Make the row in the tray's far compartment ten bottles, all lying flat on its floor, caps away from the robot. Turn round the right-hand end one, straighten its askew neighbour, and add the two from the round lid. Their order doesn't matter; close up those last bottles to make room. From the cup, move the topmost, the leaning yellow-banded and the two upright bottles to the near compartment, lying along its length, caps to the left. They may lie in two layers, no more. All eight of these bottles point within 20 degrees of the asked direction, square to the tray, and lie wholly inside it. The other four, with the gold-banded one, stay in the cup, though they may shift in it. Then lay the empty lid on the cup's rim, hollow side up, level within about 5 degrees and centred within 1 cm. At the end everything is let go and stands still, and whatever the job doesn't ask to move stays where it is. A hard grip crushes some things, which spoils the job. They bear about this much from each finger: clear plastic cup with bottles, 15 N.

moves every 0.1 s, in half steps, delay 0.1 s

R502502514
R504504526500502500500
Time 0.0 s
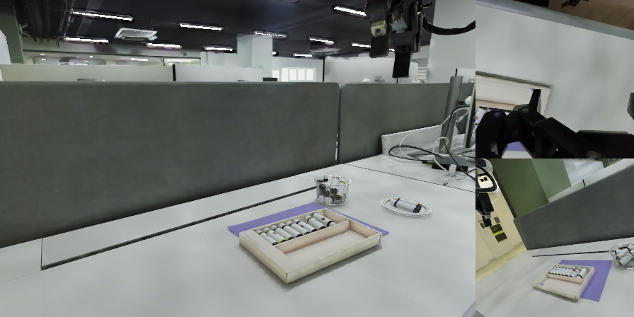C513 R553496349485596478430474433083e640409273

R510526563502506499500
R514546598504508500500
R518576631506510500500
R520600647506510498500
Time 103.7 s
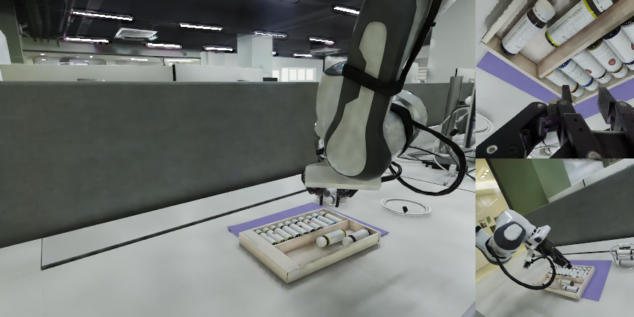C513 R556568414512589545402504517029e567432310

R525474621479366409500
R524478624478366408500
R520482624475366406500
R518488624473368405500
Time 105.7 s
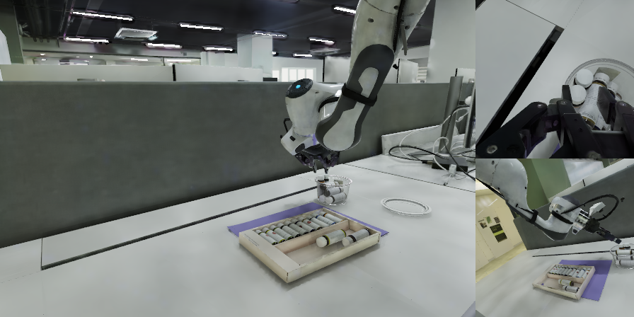C513 R568565475535576555588494453029e583451351

hold
hold
hold
hold
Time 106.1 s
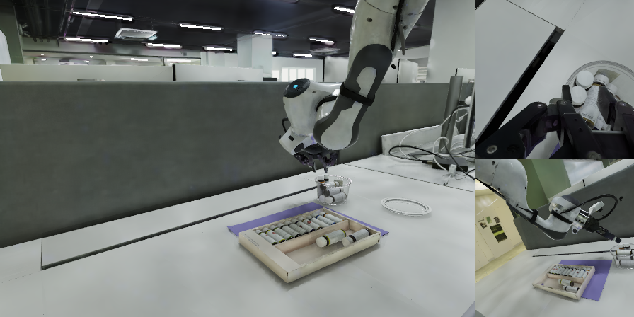C513 R568565475536576555588492454029e583451351

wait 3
R498502501
R499506503
R500508504
R499510507
R500508504
R501506504
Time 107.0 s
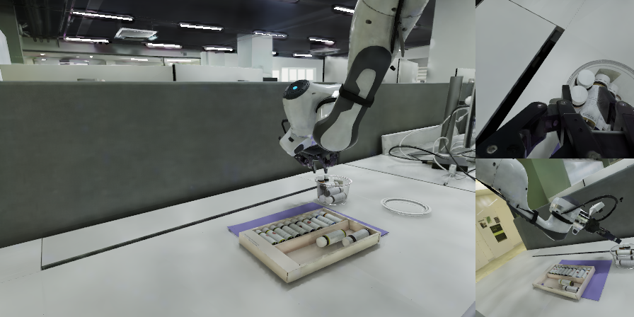C513 R568566475536576555588492454029e582452351

R501502504
hold
hold
hold
hold
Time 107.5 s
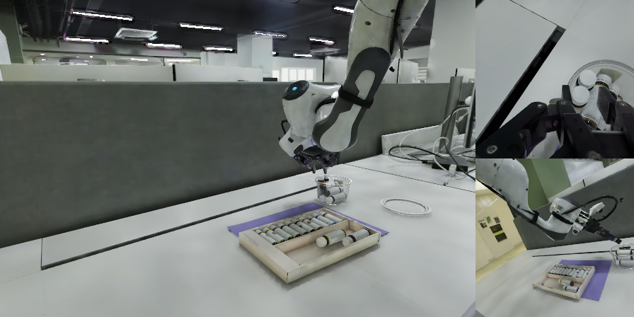C513 R568566476536576555588492454029e582452351

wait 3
R500502500
R500502500
R501506504
R503508507
R504512509
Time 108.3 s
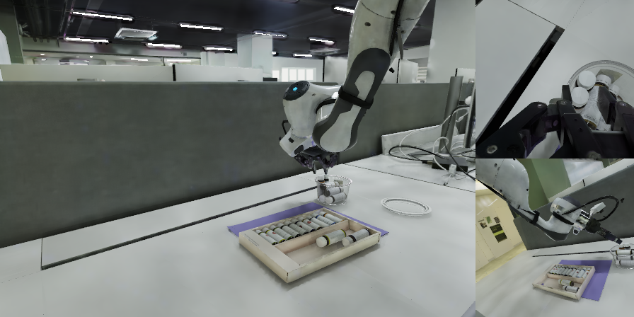C513 R568566476536576554588492453029e582453352

R504514511
R503514512
R501514513
R500510511
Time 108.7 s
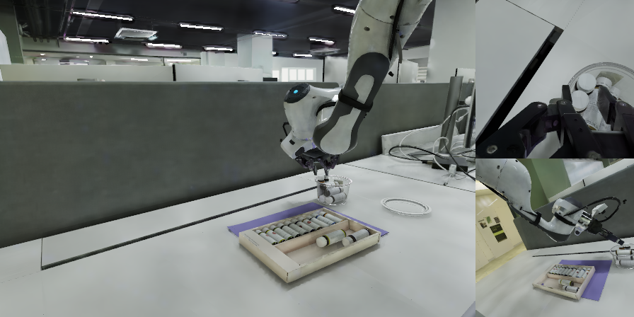C513 R570568477536576554588491453029e583454353

R497508510
R498506505
R497504499
R497502497
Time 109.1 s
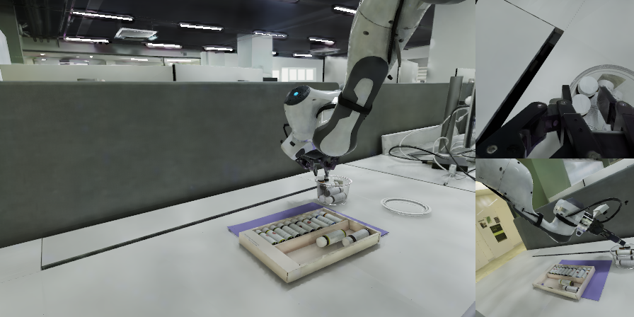C513 R570569478537576554588491453029e583456353

R495502498
R495502498
R495502498
R495502498
R495502498
R496500500
R497500499
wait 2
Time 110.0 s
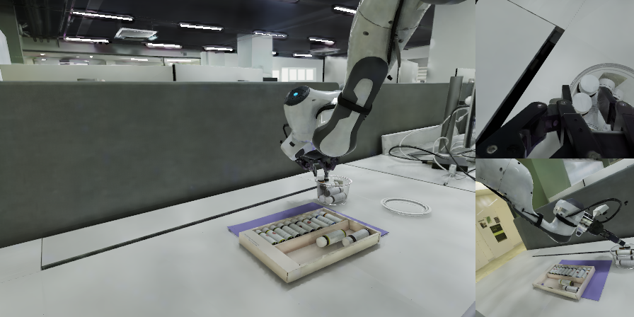C513 R570569478536576554588491453029e583456354

R500500500501500502472
R502500499500502500472
R501500497500502500475
R501500497500502500480
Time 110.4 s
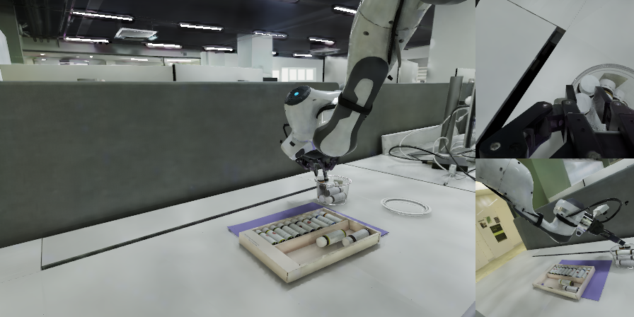C513 R570569478536576555588492453021e583456354

R501500497500502500480
R501500497500502500480
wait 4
R500498496
R501494493
R502486488
R502478484
R502462484
R501446482
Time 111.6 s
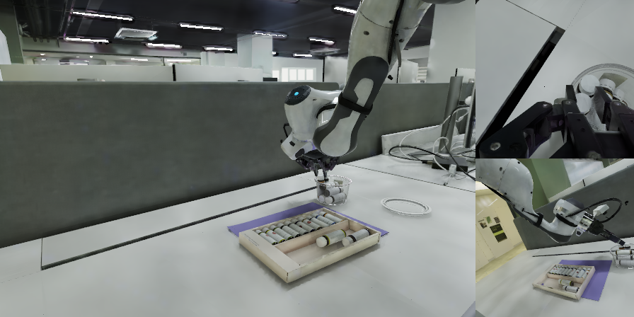C513 R570569478536576554588493453021e583455353

R503426486
R503414490
R503402492
R503396492
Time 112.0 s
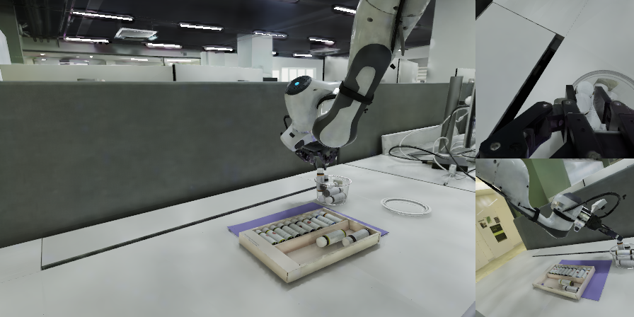C513 R569562478535576555587494452021e584451352

R500396474501510504490
R496398458505524513490
R487422419516554530490
R476444387527580545490
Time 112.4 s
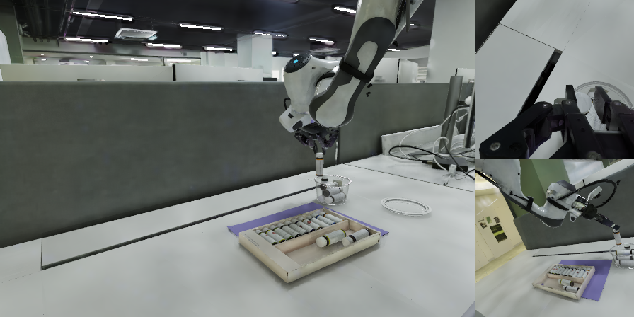C513 R568548477536576555584500446021e585443347

R470474361536600552490
R481488383529580540490
R485500381532586541490
R499496416523564532490
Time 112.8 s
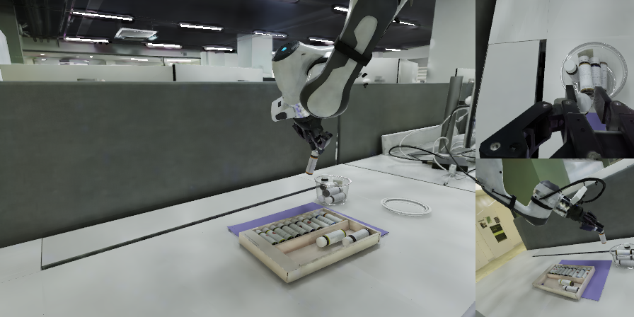C513 R561545461539577551552527419021e582436338

R498500408530578537490
R502496430525560529490
R492500411533576534490
R495496429526560526490
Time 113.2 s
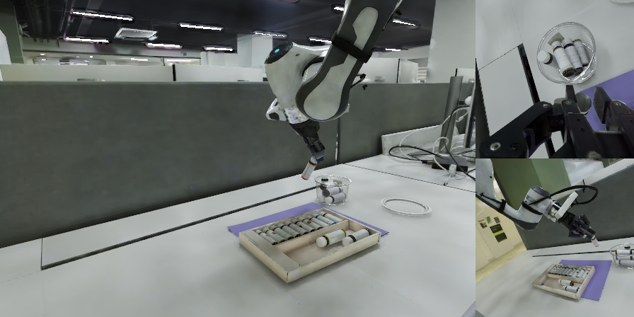C513 R558548449542578547515545412021e579434332

R488502410534576532490
R494498431528560526490
R489504414537578533490
R495498433529560525490
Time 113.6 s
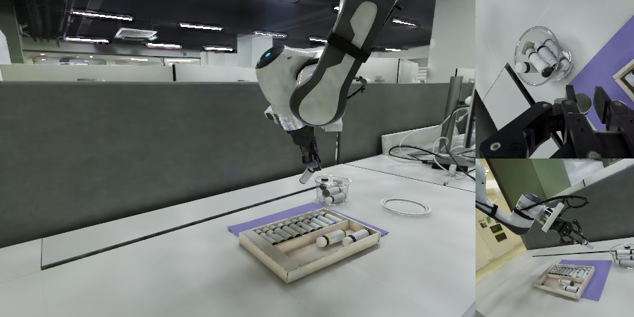C513 R555551438545578544478557421021e575432326

R490506416538576530490
R495500435529560523490
R488508416537578528490
R492500438530560520490
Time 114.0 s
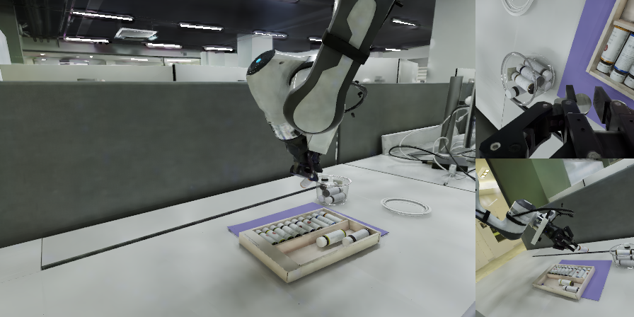C513 R552555427547578540446562443021e572432320

R486510422541578527490
R493504445532560520490
R487518424543580526490
R481530411552594529490
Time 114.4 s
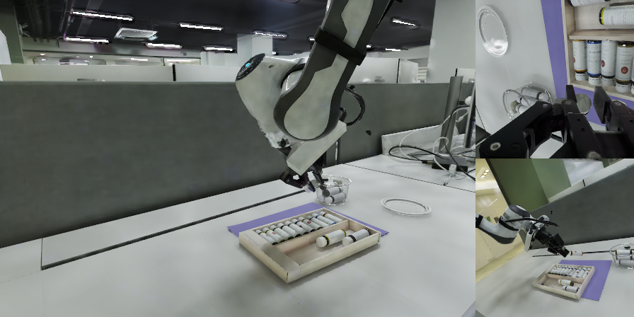C513 R548558415550579536423559476021e569432314

R487524430546578523490
R478534418552588522490
R476544415562600525490
R475556405571614527490
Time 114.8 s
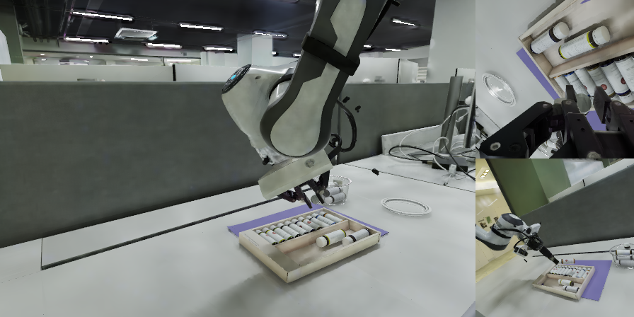C513 R545565400553579530415546526021e564435307

R475562417572608525490
R477564432568600520490
R485546467553574513490
R489530494540552508490
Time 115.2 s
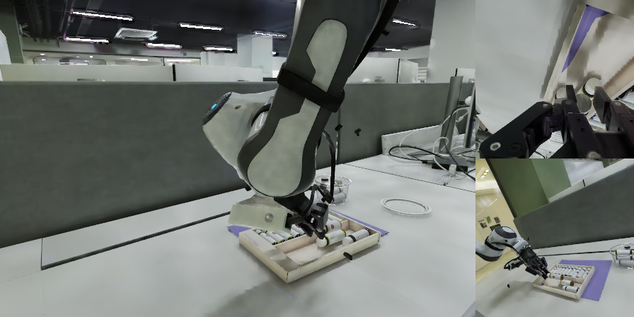C513 R541576384557579525440519577021e557442298

R493508514525530503490
R494492522515516500490
R493484520510508498490
R492480518506504498490
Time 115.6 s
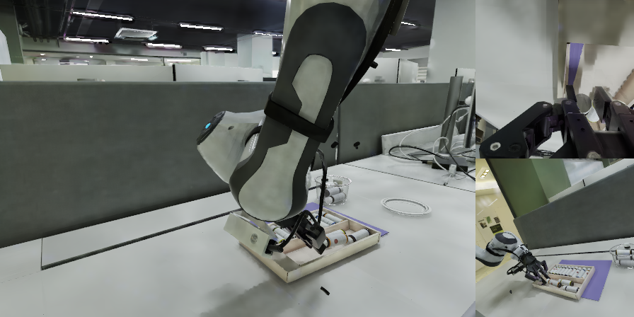C513 R541581382558577525453507588021e553447296

R493482514
R493482514
R494486511
R497492508
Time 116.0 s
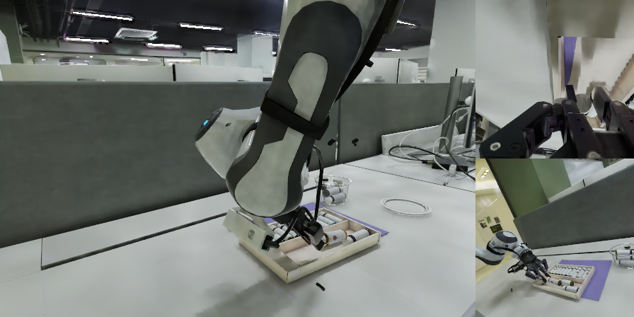C513 R540579384559577525455506589021e553448295

hold
hold
hold
hold
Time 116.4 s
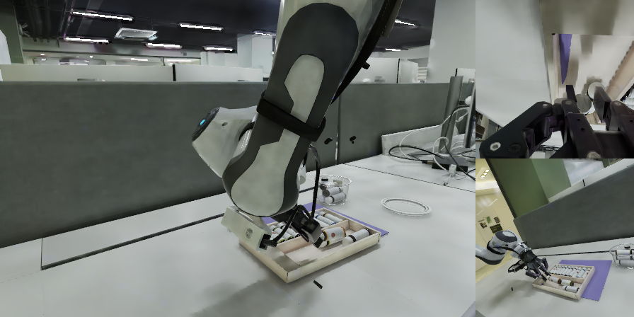C513 R540578384560576526455505589021e552448295

hold
hold
hold
R499502498
R497506499
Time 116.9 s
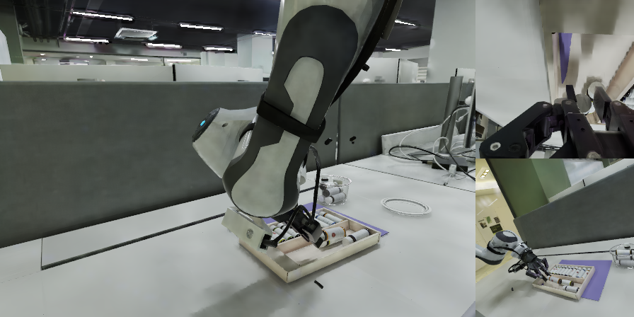C513 R540578385560576526454506589021e552449295

R498514501
R497522503
R495530504
R494538507
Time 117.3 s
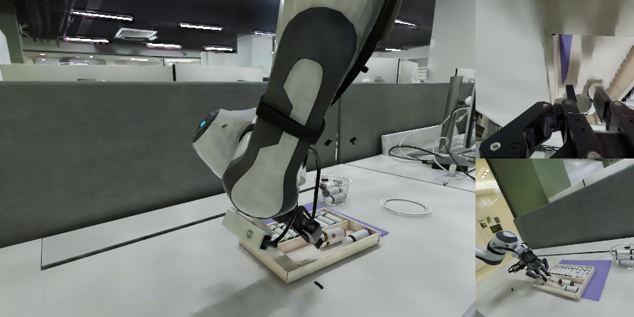C513 R540579384560576525455506589021e552449295

R492540507
R492540507
R492534507
R492528507
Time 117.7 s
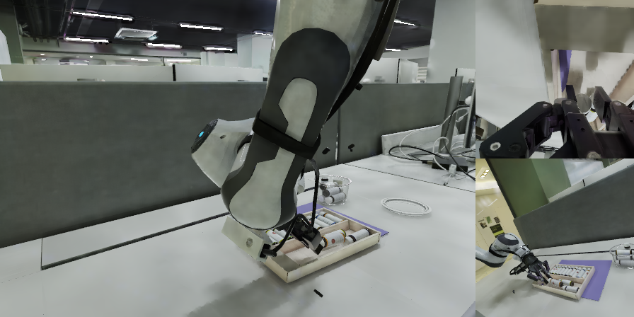C513 R540583384561575525455507589021e550452295

R494520502
R499516498
R499514496
R499514498
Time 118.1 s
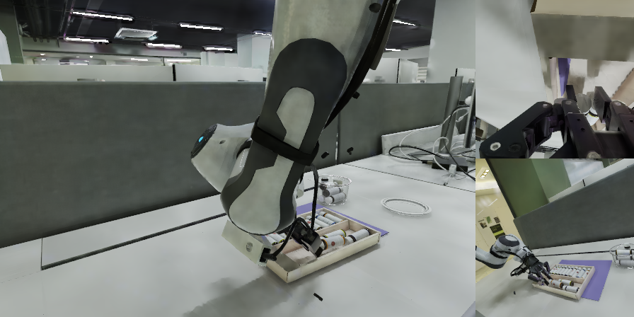C513 R540584384561575526454507589021e550454295

R499514498
R499514498
R499514498
R499514498
R500512500500500504514
R502508499501500504508
R502502499501502502508
hold
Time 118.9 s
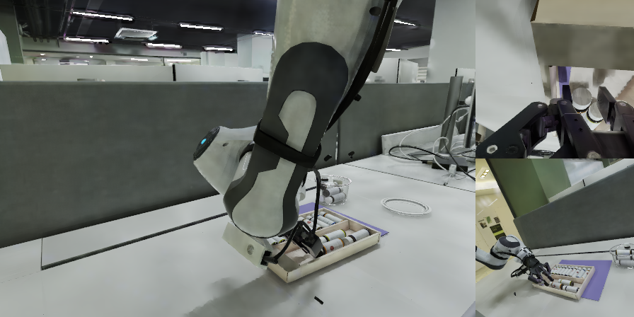C513 R540586385560576526454507589028e550454296

hold
R497498499
R497496499
R497496499
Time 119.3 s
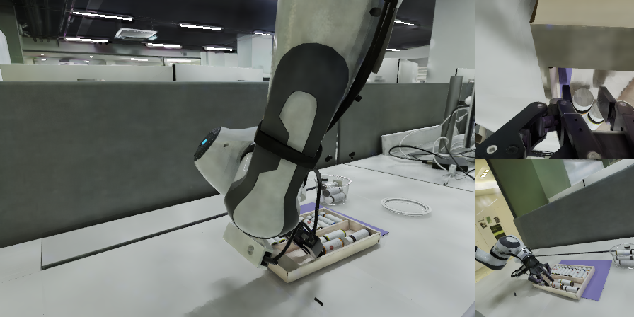C513 R540586384560576525455506589028e550454296

R497496499
R497496499
R497492497
R496488495
R487474490
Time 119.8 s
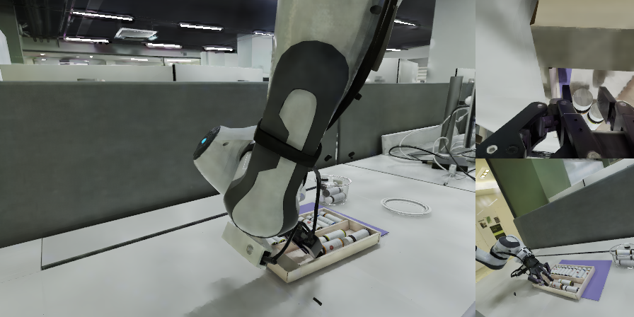C513 R540586384559576525455506589028e550453296

R481460484
R485442500507506506500
R493426514514510514500
R523420558525522529500
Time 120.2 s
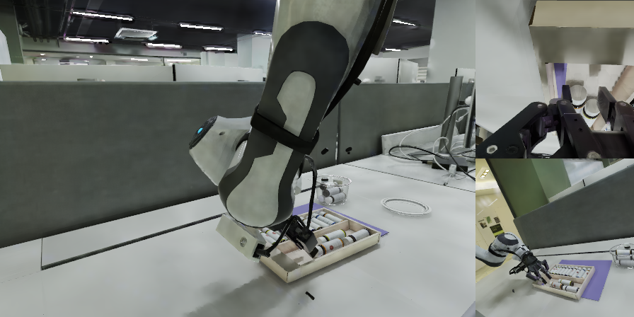C513 R536582384557578525456503590028e552450296

R552420591534530542500
R576432618538540556500
R588442628537544565500
R590454632535548570500
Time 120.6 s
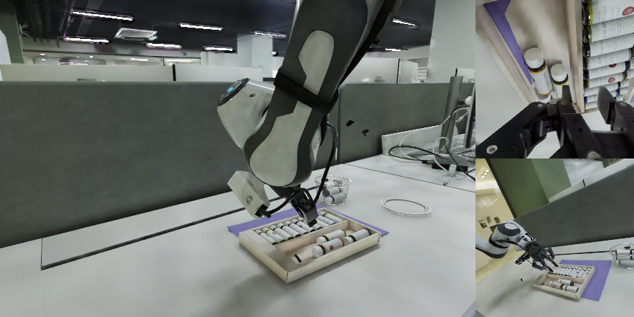C513 R541571400543584532471479593028e556442298

R587460637531550572500
R582464640527552573500
R575466644525550574500
R566472642520548576500
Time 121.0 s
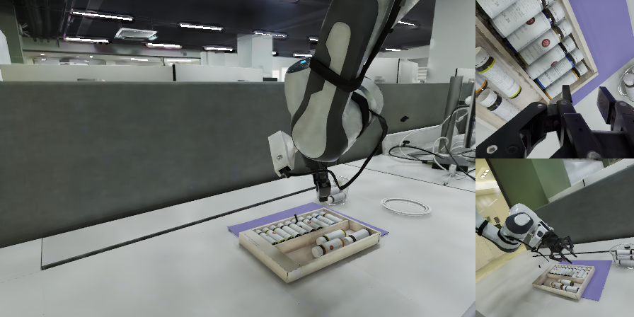C513 R555566422521590539507459591028e564436311

R543478601513532555500
R537480597510528552500
R518482572507520538500
R519492579506522541500
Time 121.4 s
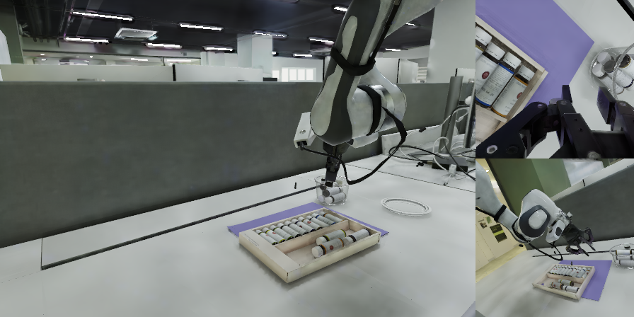C513 R564562440501590544539459583028e579432330

R522498571505520535500
R530506585503522540500
R531508576503520533500
R533518592499524541500
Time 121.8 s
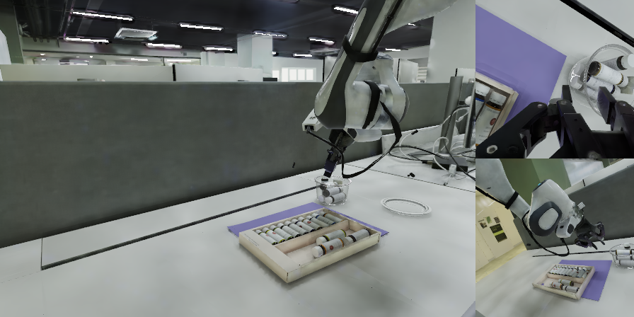C513 R567559451488587548556466576028e593431341

R527524578499520535500
R530538602499526546500
R526556608498526548500
R520572615496528553500
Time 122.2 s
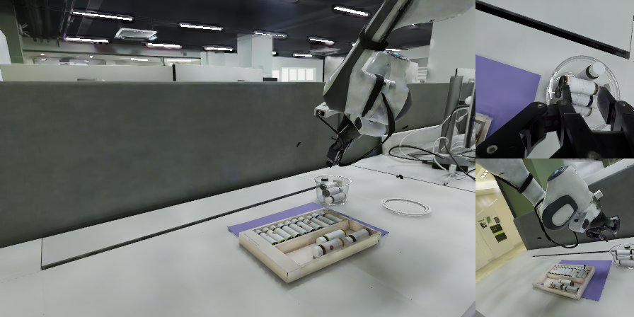C513 R573555464476583550570479568028e610434350

R511578592496524543500
R499580567494518533500
R484572536495510519500
R474562515496504510500
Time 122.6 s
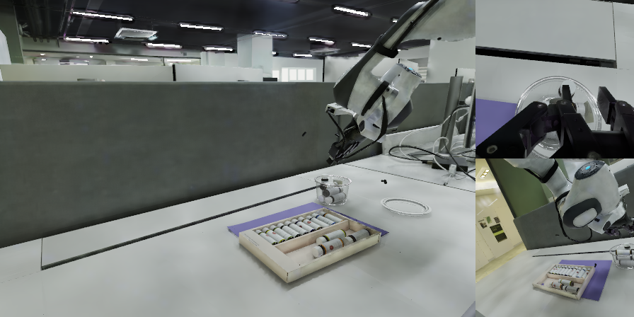C513 R578558477466577553580495559028e625444360

R475554502495500504500
R481548495
R488548492
R487550490
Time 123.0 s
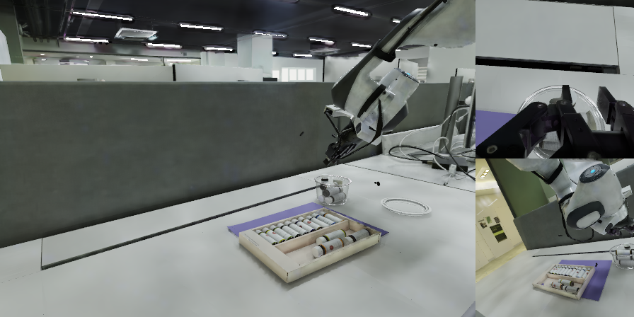C513 R576559479464576554581497558028e626447362

R490546491
R494536496
R500518500
R503504503
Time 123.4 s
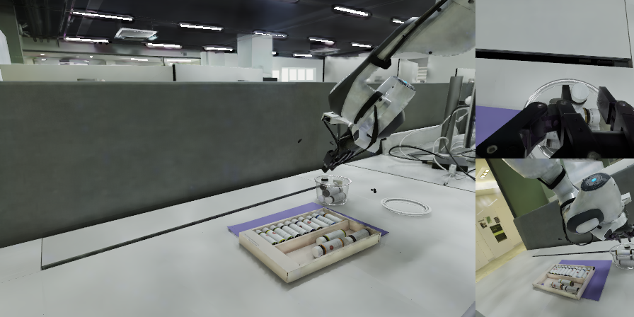C513 R574566478463577552581499559028e625450363

R503494503
R503492501
R501494497
R500496496
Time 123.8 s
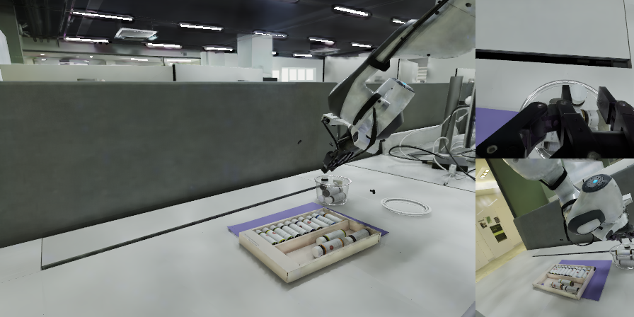C513 R574566479463577552581499559028e624451364

R502498495
R502496495
R502496495
R502496495
R500496496
R500498494
R500498494
R501500493
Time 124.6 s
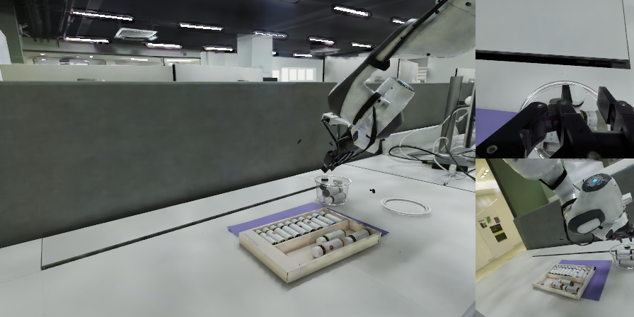C513 R574566479464577552581498559028e624451364

R502500495
R500500496
hold
hold
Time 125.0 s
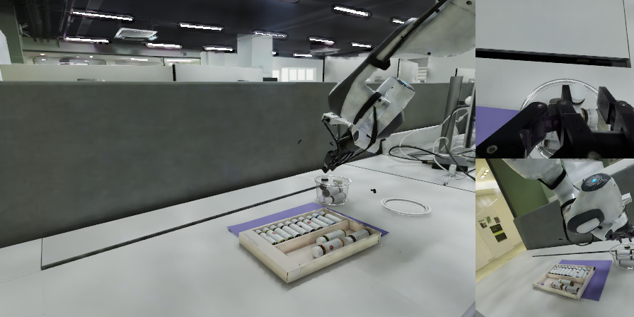C513 R574566478464577552581498559028e624450363

hold
hold
R497502503499494503508
R496504506499486503508
R492510512499478503505
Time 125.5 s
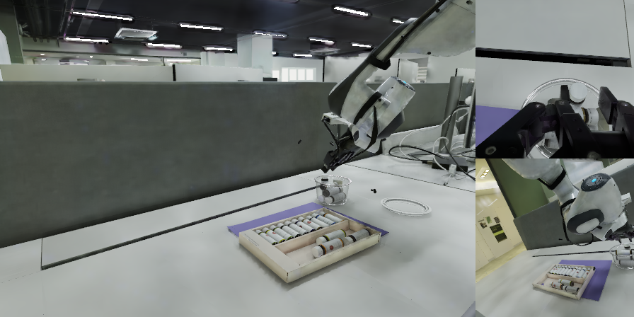C513 R574566478464577552581498559034e624450363

R488512518500472504500
R486514525500478506500
R486518529500484506500
R484522530502490506500
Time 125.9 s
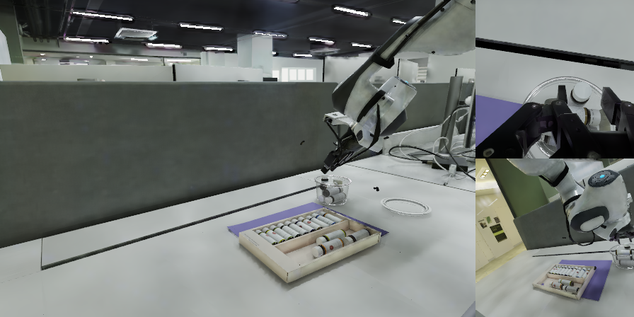C513 R574566478459578547575499567036e626450363

R483524528501494504500
R484522526501496504500
R486520525
R489516522
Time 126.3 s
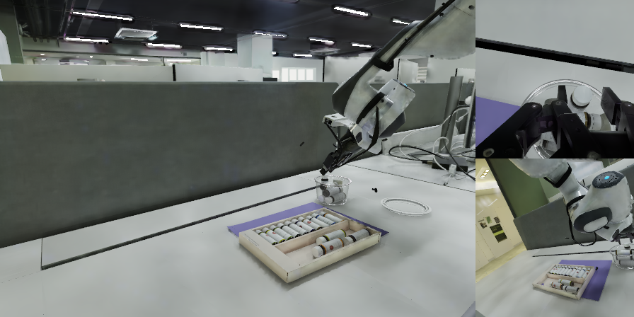C513 R573568479457578546574500568036e627452364

R491514516
R491514516
R493512516
R493512516
R493512516
R493512516
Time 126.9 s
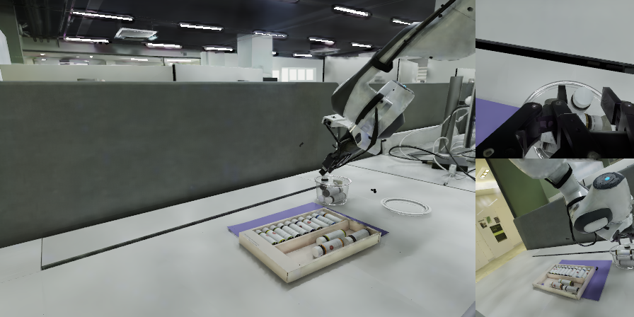C513 R573568479457578546573500568036e626453365

R493512514
R494508511
R495504509
R498500505
